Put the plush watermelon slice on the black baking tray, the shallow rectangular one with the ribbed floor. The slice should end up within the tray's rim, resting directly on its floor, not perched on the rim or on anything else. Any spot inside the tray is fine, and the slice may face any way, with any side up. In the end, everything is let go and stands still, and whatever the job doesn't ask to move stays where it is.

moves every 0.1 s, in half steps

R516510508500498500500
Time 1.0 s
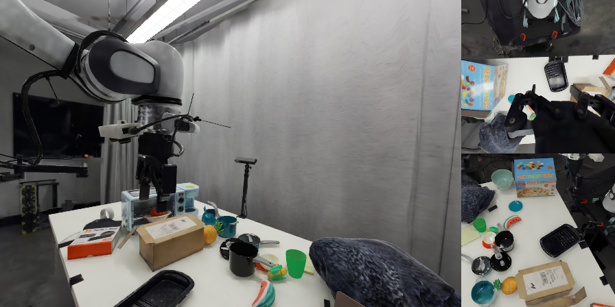C502 R460535354491600500429494570088e384445270

R533518515500494500500
R572540534501488498500
R606558548501482498500
R633570557499478497500
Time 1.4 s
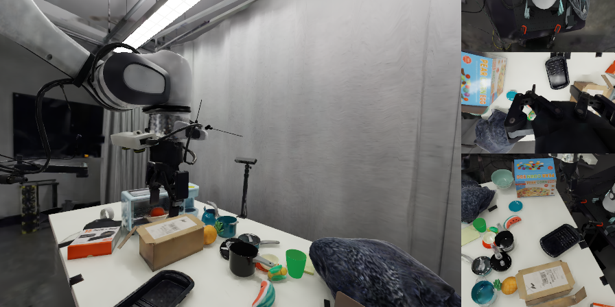C502 R468540359493600502426494567088e389443276

R648580563497476496500
R653582566495476497500
R655582567495476497500
R657580568496474495500
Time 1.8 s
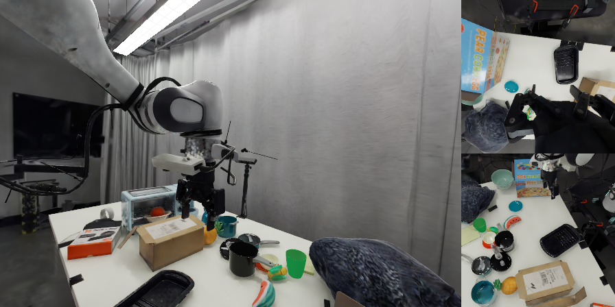C502 R484550366494600501420494560088e404442290

R658578569497474496500
R657578568497474496500
R657576568497474496500
R656580570498476495500
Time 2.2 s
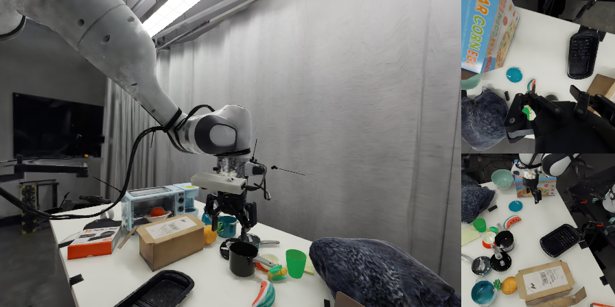C502 R507563376496600500413497549088e423449307

R652582572500476496500
R648588570500476496500
R646594571501474498500
R636604568501476498500
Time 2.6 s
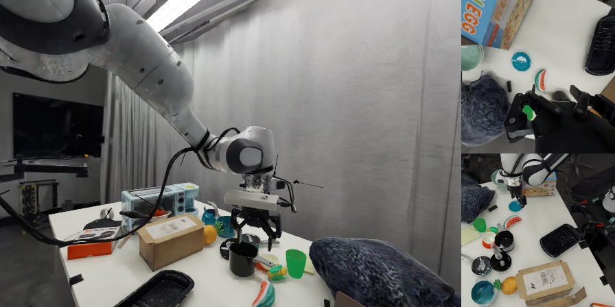C502 R526575385499600499408500539088e438460320

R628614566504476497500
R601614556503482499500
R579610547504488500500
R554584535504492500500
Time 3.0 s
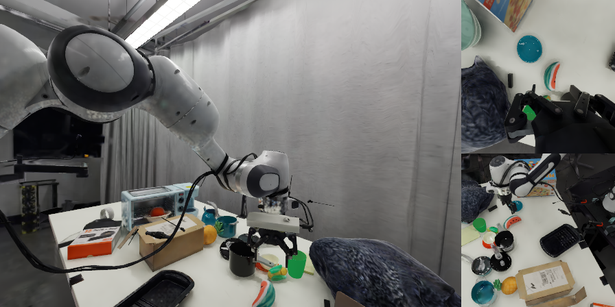C502 R539592390500600498405501532088e450475328

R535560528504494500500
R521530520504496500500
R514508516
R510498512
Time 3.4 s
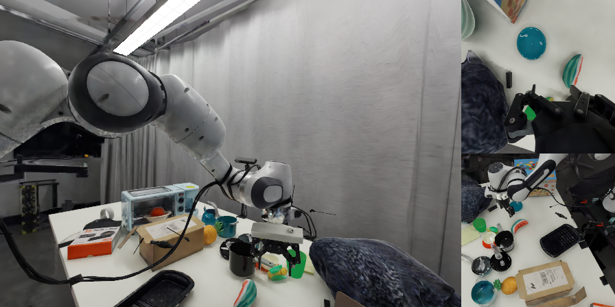C502 R542598392501600498405501531088e453481330

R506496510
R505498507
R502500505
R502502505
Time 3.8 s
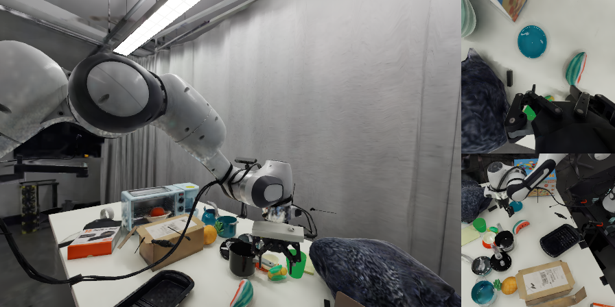C502 R542597393501600499405501530088e453481330

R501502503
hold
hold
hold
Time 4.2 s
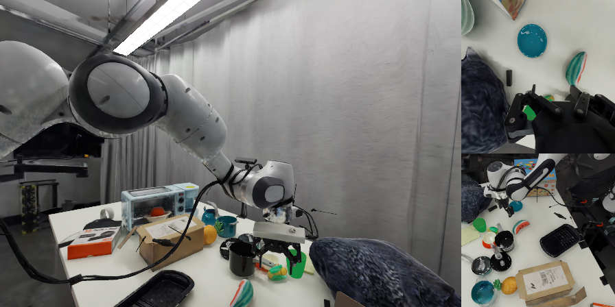C502 R543597393500600500405500530088e454481330

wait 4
R471502503
R441502505
R413506506
R393508502
R379502497
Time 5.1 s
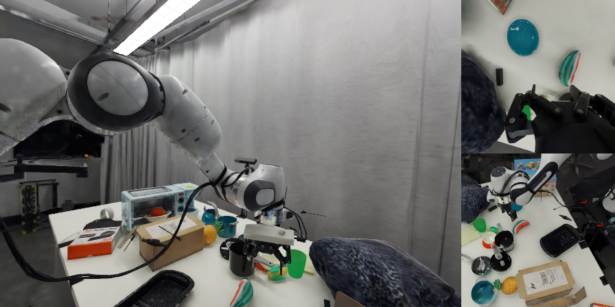C502 R534600397500600500404499528088e451479331

R399494489498506499500
R424514482498506499500
R447534476498506499500
R463548476499506497500
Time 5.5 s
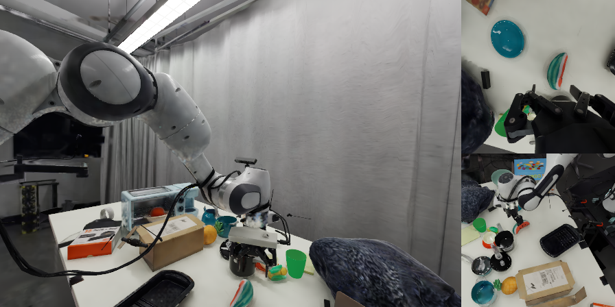C502 R525603398499600500404499528088e448476331

R471552478499506497500
R476546485499506497500
R482540491499506497500
R487532495499506497500
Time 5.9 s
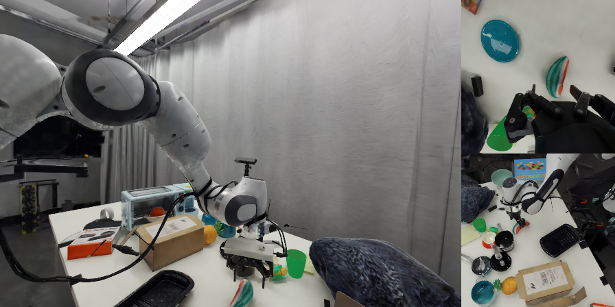C502 R523611396499600500404499528088e449478332

R488526496
R491522495
R491520495
R493518496
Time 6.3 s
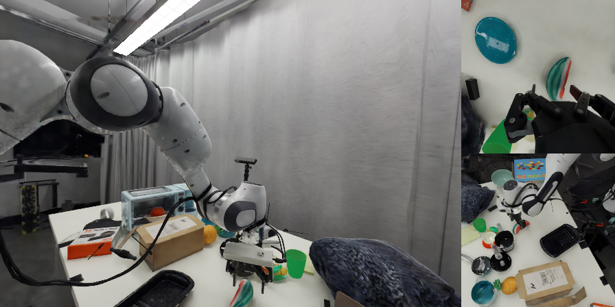C502 R522615395499600500404499529088e450480333

R492518498
R494514499
R494508499501504498460
R494504499501504498460
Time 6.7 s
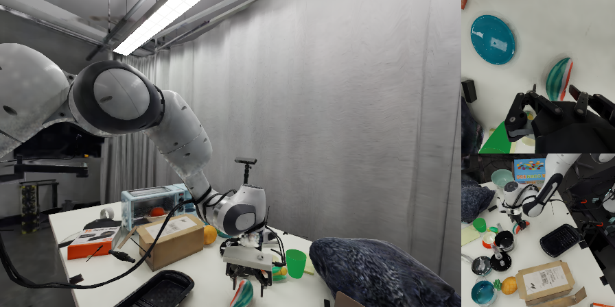C502 R522617395499600500404499529080e450481334

R496500500501504498460
R494500499499504497460
R495500497498504499460
R495500497498504499460
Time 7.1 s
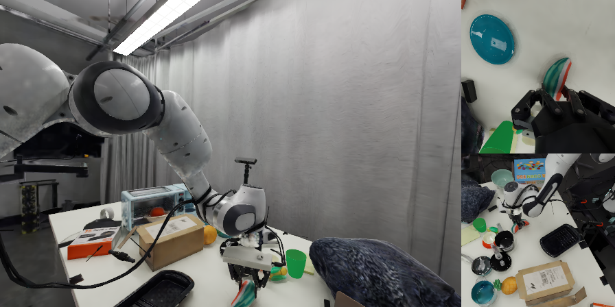C502 R522617396500600500404499529043e450481334

R495500497498504499460
R495500497498502499460
R496500495498500499460
R497500494498500499460
